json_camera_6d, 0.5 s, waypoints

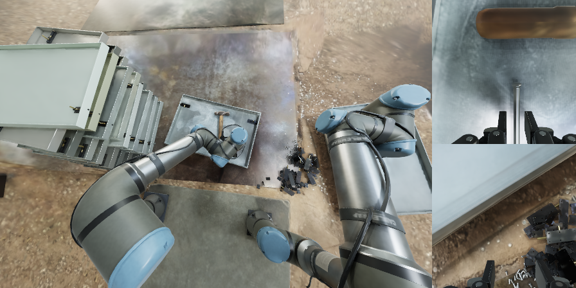R 601 -32 608, 29 32 90, -47 87 -16, 45. L 121 32 816, 5 21 98, 5 -98 21, 21. Camera 836, -6 -21 -98
{"right": {"position": [0.601, -0.032, 0.608], "rotation": [0.835, 0.373, -0.405, -0.468, 0.869, -0.162], "gripper": 0.045}, "left": {"position": [0.121, 0.032, 0.816], "rotation": [-0.997, -0.041, 0.065, 0.054, -0.976, 0.211], "gripper": 0.021}}

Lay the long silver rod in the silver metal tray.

{"right": {"position": [0.601, -0.032, 0.607], "rotation": [0.835, 0.373, -0.405, -0.468, 0.869, -0.162], "gripper": 0.044}, "left": {"position": [0.093, 0.010, 0.722], "rotation": [-0.997, -0.041, 0.069, 0.055, -0.977, 0.207], "gripper": 0.022}}
